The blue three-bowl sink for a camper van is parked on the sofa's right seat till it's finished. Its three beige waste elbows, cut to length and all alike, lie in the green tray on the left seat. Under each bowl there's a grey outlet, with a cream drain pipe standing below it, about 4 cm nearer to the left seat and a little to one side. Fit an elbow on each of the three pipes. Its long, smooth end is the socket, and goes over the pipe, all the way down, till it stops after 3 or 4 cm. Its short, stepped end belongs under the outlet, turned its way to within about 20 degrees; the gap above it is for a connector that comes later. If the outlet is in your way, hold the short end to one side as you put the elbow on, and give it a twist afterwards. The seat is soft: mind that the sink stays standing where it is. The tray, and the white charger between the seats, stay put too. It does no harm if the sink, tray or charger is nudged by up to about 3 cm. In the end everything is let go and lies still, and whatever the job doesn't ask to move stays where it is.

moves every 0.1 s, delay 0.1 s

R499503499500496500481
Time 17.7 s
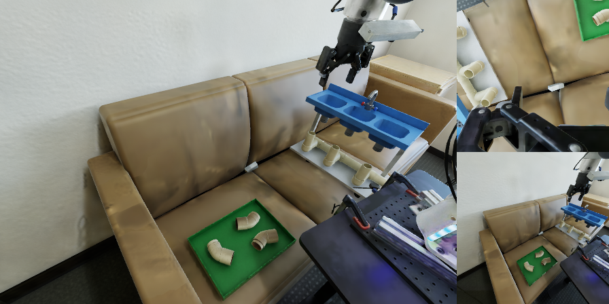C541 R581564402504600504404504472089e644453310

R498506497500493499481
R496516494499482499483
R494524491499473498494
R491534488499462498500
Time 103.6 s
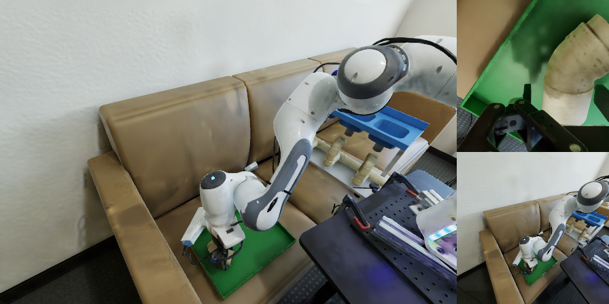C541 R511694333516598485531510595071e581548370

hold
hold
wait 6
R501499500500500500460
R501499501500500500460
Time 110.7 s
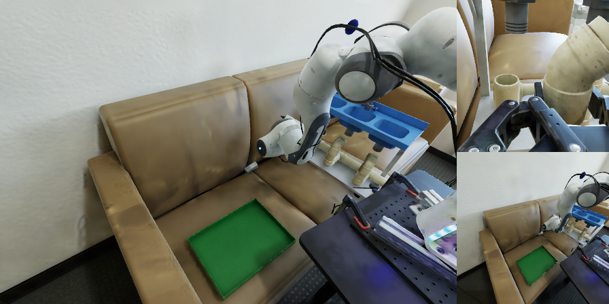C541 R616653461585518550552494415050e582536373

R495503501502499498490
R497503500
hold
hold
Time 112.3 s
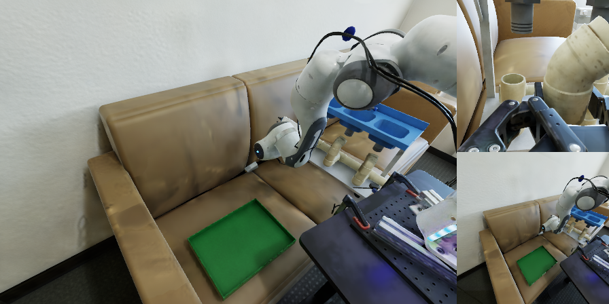C541 R614654462585515551552495415050e582539372

R501499498
hold
hold
hold
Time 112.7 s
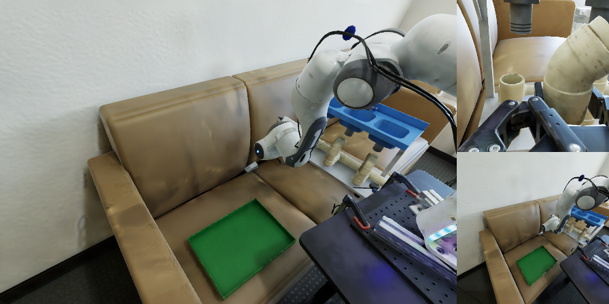C541 R614654461585515551552495415050e582538373

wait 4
R502501505502500501490
R504500509503500501490
R510500521507502503490
R515500532511503504490
R519502542514504506490
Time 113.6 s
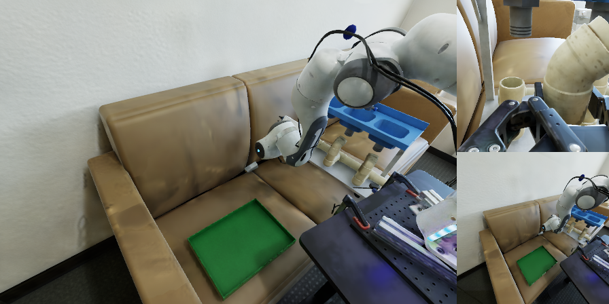C541 R616652464585514550551498414050e583539374

R521505547516505506490
R520510547517504506490
R518513545517504506490
R513517537514503505490
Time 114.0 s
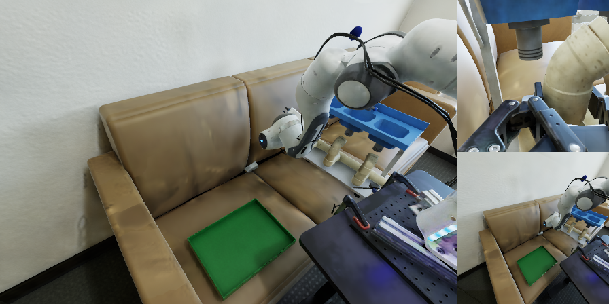C541 R623650476587512547546512412050e588543378

R508519530512502504490
R503521520508501502490
R499522512506501501490
R497520506505501501490e514532501
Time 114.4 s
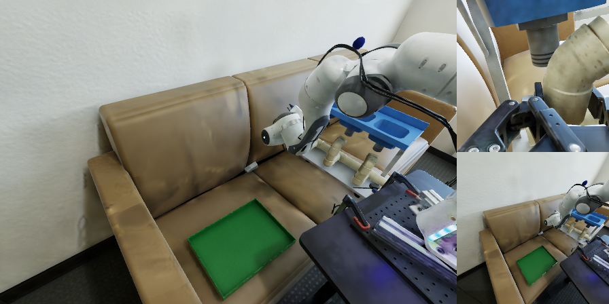C541 R627652483588512547544519412050e592549381

R496517504504501501490e512527501
R496514503503500501490
R497511504503500501490
R497509503503500500490
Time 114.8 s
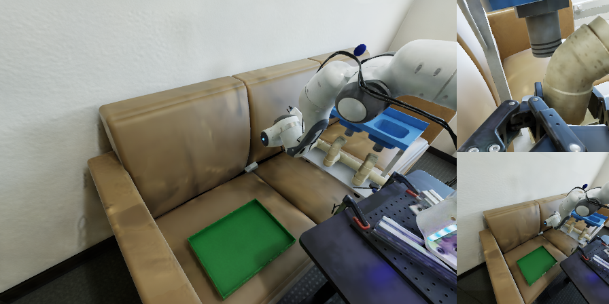C541 R627655484588512546544520412050e594553382

R497508502503500500490
R496509501
R496509501
R497508501
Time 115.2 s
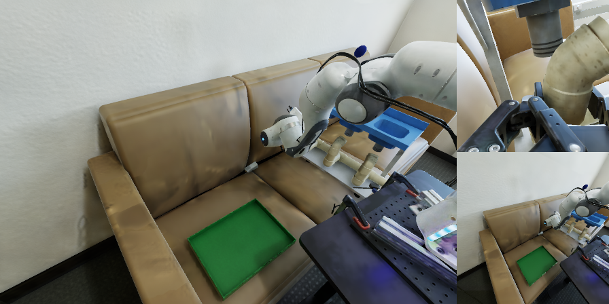C541 R627655484588511546543521412050e595555382

R497505501
R498502502
R498500502
R499498501
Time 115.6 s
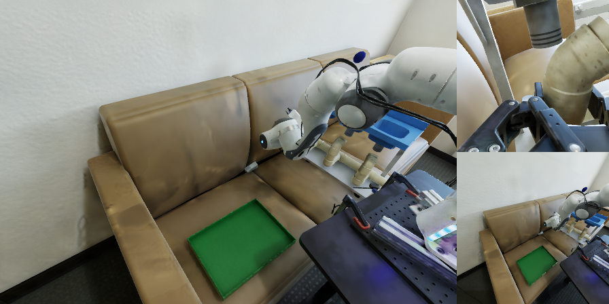C541 R626657484588510547544522413050e596557381

hold
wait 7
R501500498
R500501498
R499503498
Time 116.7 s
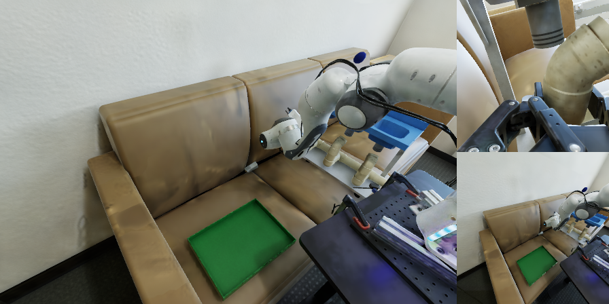C541 R626657484588510547544522413050e596558381

R499505498
R498505499
R498505500
R498505504
R498505508
R498505510e513515503
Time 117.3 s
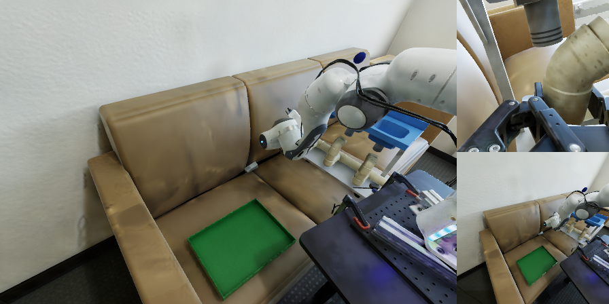C541 R626657484588511547544522413050e596558381

R499505511e515517504
R499507509495499499490
R500508508491499498490
R499508506486499497490
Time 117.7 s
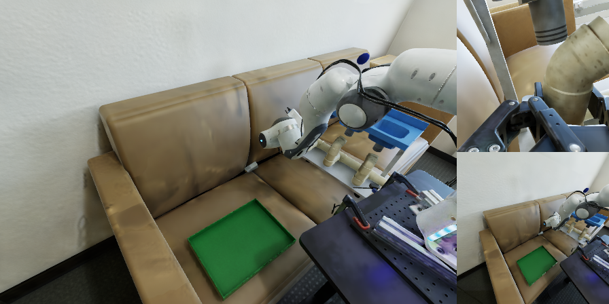C541 R626658486588511546543521412050e598559382

R498509505483498497490
R497510505481498497490
R498511505481498498490
R499514505484498499490
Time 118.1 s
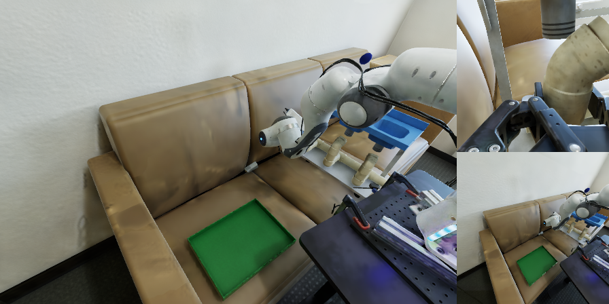C541 R626659486588515545544505410050e599559383

R499517504488499500490
R499520503492495501490
R499522503494491502490e504498504
R499523503496486502490e500491504
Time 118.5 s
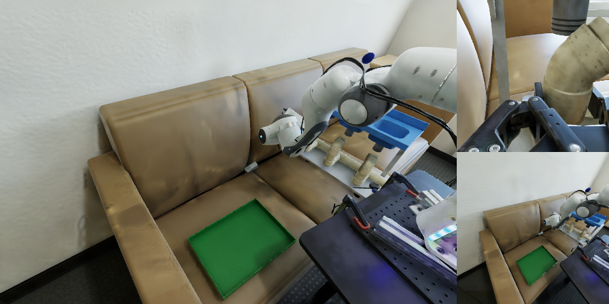C541 R625661487587517545547498412050e600559384

R499522502497483502490
R500515501498486502490
R499510501498486502490
R499507502499485502490
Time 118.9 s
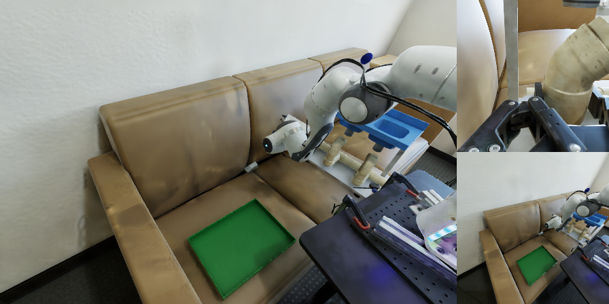C541 R625667487581518556557497418050e600557384

R499505501499486501490
R499504501499488501490
R500504500499491501490
R500504500498494501490
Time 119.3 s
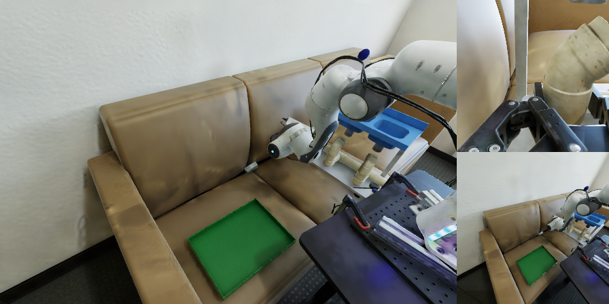C541 R625668488574518565566497425050e598554384

R500504500498496501490e500493502
R500504500498497502490e501495502
R500504500498498502490
R500504500
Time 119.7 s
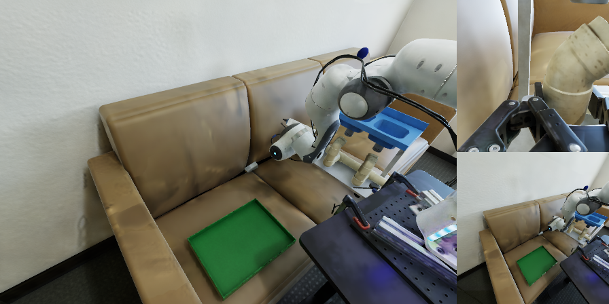C541 R624668488572518567569497427050e598553384

R500503500
R500503500
R500503500
R500503500
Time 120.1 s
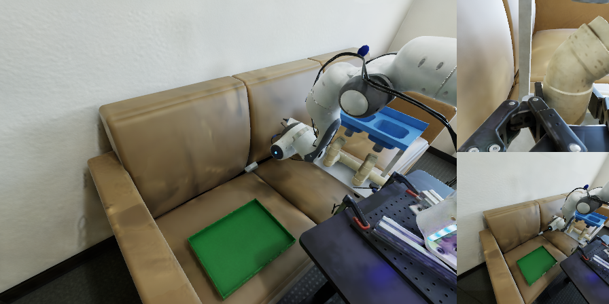C541 R624668488571520567569497428050e598552384

R501503500
R501502500
R501502500
R501502500
R501502500
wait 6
R500501500500498500490
R500501501500495500490
R499501501500489500490
R498500501500484501490
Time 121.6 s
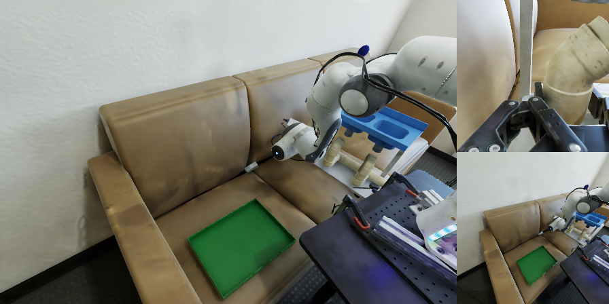C541 R624668488569520569571497430050e598552384

R498498501500479501490
R497496501500476501490
R497495501500475501490
R497495501500475501490e488487493
